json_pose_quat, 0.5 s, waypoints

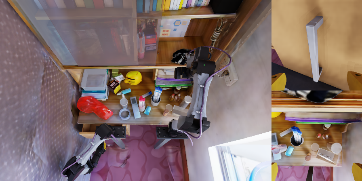R 271 -255 478, 45 0 -89, 1 -100 0, 93. L -20 320 -125, 89 -23 -38, 39 -1 92, 75. Camera -195 22 1166, 46 2 -89, 1 -100 -1
{"right": {"position": [0.271, -0.255, 0.478], "rotation": [0.001, 0.973, 0.005, 0.231], "gripper": 0.093}, "left": {"position": [-0.020, 0.320, -0.125], "rotation": [0.453, 0.635, 0.536, 0.322], "gripper": 0.075}}

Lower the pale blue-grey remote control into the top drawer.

{"right": {"position": [0.270, -0.255, 0.478]}, "left": {"position": [-0.026, 0.345, -0.030], "rotation": [0.390, 0.826, 0.272, 0.303]}}
